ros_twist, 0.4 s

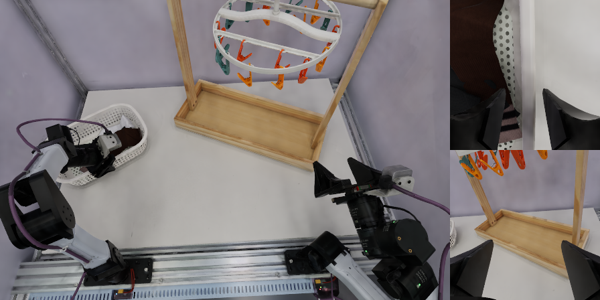R 152 -284 351, 98 13 18, 16 -97 -17, 86. L 350 368 71, 45 -47 -76, -84 -51 -18, 46. Camera -126 -29 888, 52 -1 -85, -5 -100 -2

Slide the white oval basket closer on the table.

right_twist: {linear: {x: 0.000, y: 0.000, z: 0.000}, angular: {x: 0.00, y: 0.00, z: 0.00}}
right_gripper: {position: 0.086}
left_twist: {linear: {x: 0.000, y: 0.001, z: 0.002}, angular: {x: -0.01, y: 0.00, z: 0.00}}
left_gripper: {position: 0.045}
